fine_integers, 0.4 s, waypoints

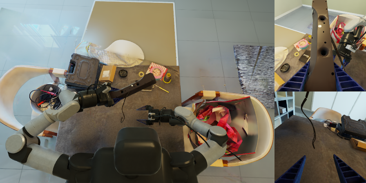R 329 -29 151, 8 97 -25, 96 -1 28, 66. L 391 70 391, 34 -82 -46, -92 -39 1, 52. Camera 37 -23 1312, 37 0 -93, -1 -100 0
32854,-2904,15072,-12899,-15973,-13145,6586,39073,7014,39055,18998,-12583,11472,5199

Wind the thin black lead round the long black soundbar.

31085,-1173,8910,-14062,-13632,-11076,6502,39079,7021,39047,18992,-12603,11480,1098
